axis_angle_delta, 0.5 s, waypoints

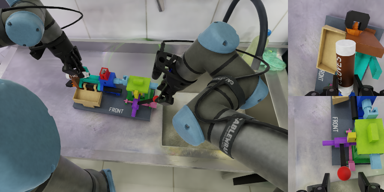R 390 5 452, 4 41 -91, 99 -11 0, 48. L 479 322 433, -13 -25 -96, 98 14 -17, 25. Camera 73 10 1020, 47 8 -88, 9 -100 -4

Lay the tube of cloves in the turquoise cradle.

right position: 0.0 0.0 0.0; gripper: 4.8
left position: 2.2 -3.1 0.0; rotation: -0.05 -0.57 -0.82 16.9; gripper: 0.0
